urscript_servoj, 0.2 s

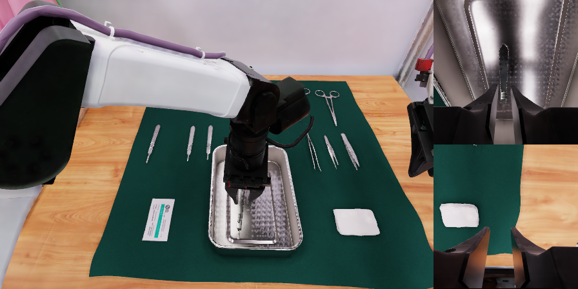R joints -11 75 55 -49 -5 -11, 254 -350 119, 36 1 -93, 1 -100 -1, 28. L joints -55 127 98 -53 -10 -48, 252 -48 32, 22 -2 -98, -11 -99 0, 18. Camera -69 -10 494, 71 2 -70, 2 -100 -1
servoj([-0.2005, 1.3049, 0.9656, -0.8618, -0.0796, -0.2000]) # right
rq_move(171) # right
servoj([-0.9603, 2.2130, 1.7142, -0.9258, -0.1736, -0.8367]) # left
rq_move(202) # left

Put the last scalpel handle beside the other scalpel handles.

servoj([-0.9639, 2.1951, 1.7168, -0.9429, -0.1940, -0.8453]) # left
rq_move(203) # left
